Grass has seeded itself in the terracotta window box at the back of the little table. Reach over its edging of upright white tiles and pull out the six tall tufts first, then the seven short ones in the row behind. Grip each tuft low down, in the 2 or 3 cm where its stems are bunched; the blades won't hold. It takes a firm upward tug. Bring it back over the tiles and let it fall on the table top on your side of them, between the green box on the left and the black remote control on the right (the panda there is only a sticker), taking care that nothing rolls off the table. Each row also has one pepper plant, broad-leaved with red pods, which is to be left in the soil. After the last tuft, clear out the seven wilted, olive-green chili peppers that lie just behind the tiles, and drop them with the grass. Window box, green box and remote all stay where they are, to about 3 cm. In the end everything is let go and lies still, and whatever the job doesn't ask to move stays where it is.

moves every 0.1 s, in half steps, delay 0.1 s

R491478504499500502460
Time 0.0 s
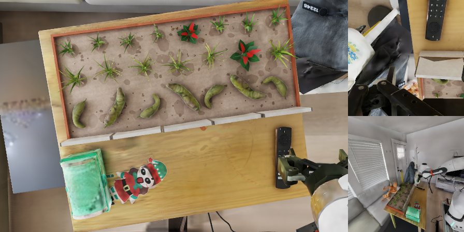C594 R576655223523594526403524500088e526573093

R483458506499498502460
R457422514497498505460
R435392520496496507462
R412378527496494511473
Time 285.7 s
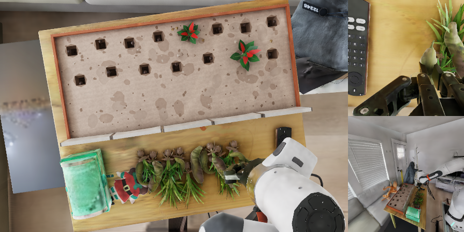C594 R548684211500600500401500484013e526573102

R499502502500498500540
R499502502500498500540
R499502502500498500540
R501502503500498500540
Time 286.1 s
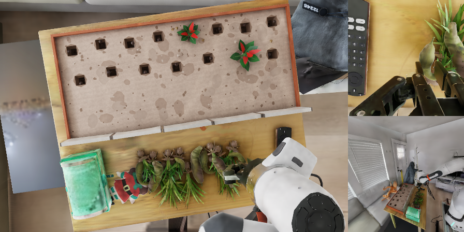C594 R548684211500600500401500484028e526573102

R501502503500498500540
R501502503500498500536
R501502503500498500527
R501502503500498500516
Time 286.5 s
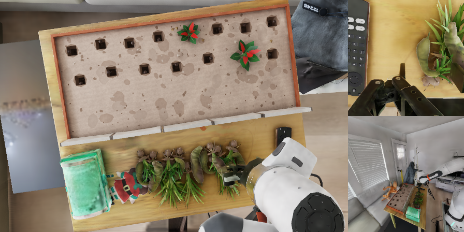C594 R548684211500600500401500484067e526573102

R501502503500498500507
hold
hold
hold
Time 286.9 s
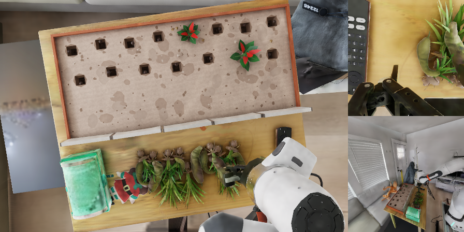C594 R548684211500600500401500483079e526573102

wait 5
R497476501
R496456500
R482416499
R466384491497502501500
R443362487
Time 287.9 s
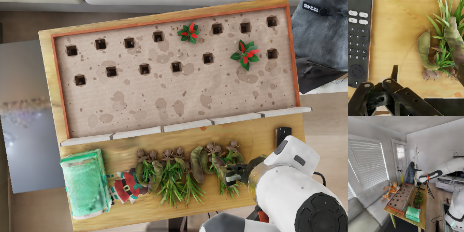C594 R548680213500600501402500482079e526573101

R426354484497506501500
R410360480497508501500
R401370479496510502500
R394382479498510503500
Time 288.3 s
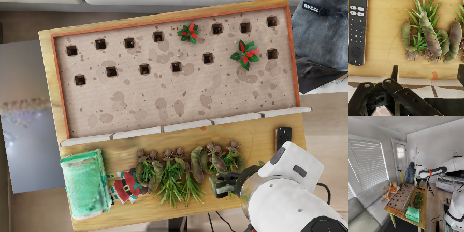C594 R539660213502600501402502482079e524573094

R388388481497510505500
R400408481495508504500
R412422481495508504500
R440450483494508506500
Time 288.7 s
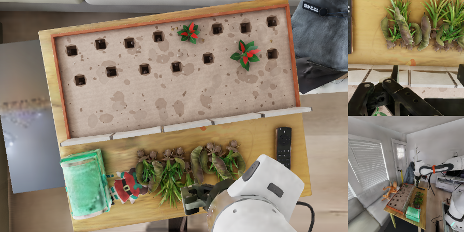C594 R525645212502600502401503484079e523573090

R465470484494506506500
R481486484494506506500
R486492485494506506500
R486492485494506506500
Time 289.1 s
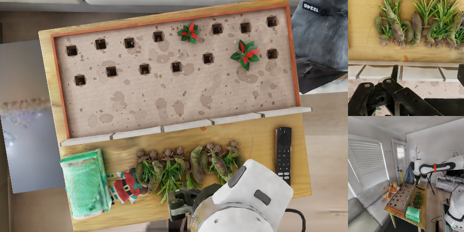C594 R520641212502600503401503484079e522573090

R486492485494506506500
R489492487495504504500
R493492491
R498496496
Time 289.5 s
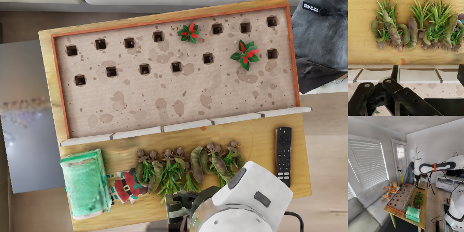C594 R519641211500600500401500486079e522573090

hold
hold
hold
hold
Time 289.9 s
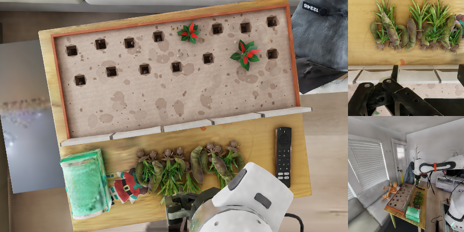C594 R519640210500600500401500487079e522573090

hold
hold
hold
hold
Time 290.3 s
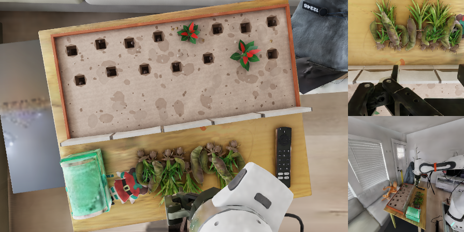C594 R519640210500600500401500487079e522573090

hold
hold
hold
hold
